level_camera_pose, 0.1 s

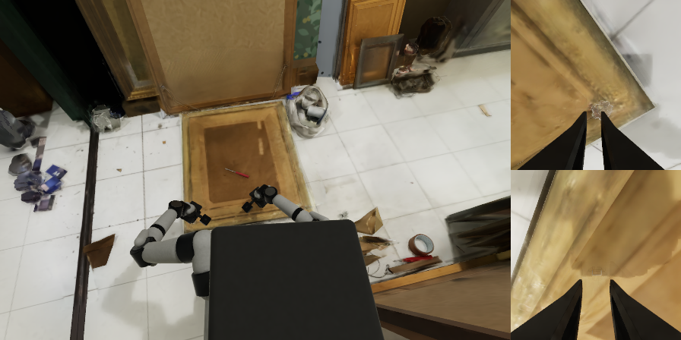R 12 1353 600, 2 100 0, -67 1 74, 27. L -331 1346 516, 0 100 -1, -50 -1 -87, 14. Camera 1417, -1 86 51, 100 1 0
R503838400502600500433501574027 L417836379500600499450499413014

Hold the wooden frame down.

R501839400501600500432500573028 L417838379500600500450500414015
